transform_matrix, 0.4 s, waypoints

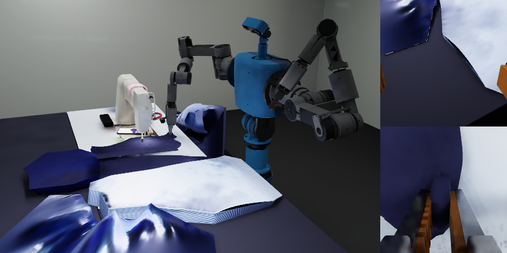R 318 -341 19, 6 0 -100, -23 -97 -1, 9. L 228 493 401, 56 -8 -82, -51 -82 -27, 68. Camera 944 1677 822, -32 -88 -34, -94 34 0
right matrix: 0.970 -0.235 0.059 0.318 -0.235 -0.972 -0.003 -0.341 0.058 -0.011 -0.998 0.019; gripper: 0.009
left matrix: 0.655 -0.506 0.561 0.228 -0.568 -0.819 -0.075 0.493 0.498 -0.270 -0.824 0.401; gripper: 0.068

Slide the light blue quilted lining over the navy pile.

right matrix: 0.970 -0.237 0.056 0.317 -0.237 -0.971 -0.001 -0.341 0.055 -0.012 -0.998 0.019; gripper: 0.031
